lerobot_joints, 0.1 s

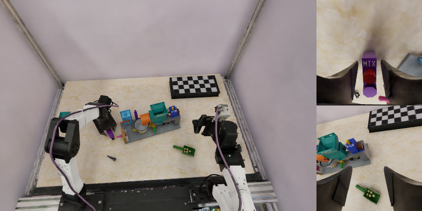R joints -3 37 31 -11 -14 13, 282 -271 226, 94 20 -29, 11 -95 -30, 70. L joints -14 115 78 -43 -8 -43, 367 214 20, 17 9 -98, 49 -87 1, 52. Camera -131 -43 983, 56 -3 -83, -6 -100 0
{"right_j1.pos": -3.1, "right_j2.pos": 37.1, "right_j3.pos": 31.2, "right_j4.pos": -10.6, "right_j5.pos": -13.9, "right_j6.pos": 13.3, "right_grip.pos": 78, "left_j1.pos": -13.8, "left_j2.pos": 115.4, "left_j3.pos": 77.9, "left_j4.pos": -43.1, "left_j5.pos": -7.8, "left_j6.pos": -43.2, "left_grip.pos": 57}

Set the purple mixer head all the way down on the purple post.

{"right_j1.pos": -3.1, "right_j2.pos": 37.1, "right_j3.pos": 31.2, "right_j4.pos": -10.6, "right_j5.pos": -13.9, "right_j6.pos": 13.3, "right_grip.pos": 78, "left_j1.pos": -13.8, "left_j2.pos": 115.3, "left_j3.pos": 77.9, "left_j4.pos": -43.3, "left_j5.pos": -7.8, "left_j6.pos": -43.6, "left_grip.pos": 10}
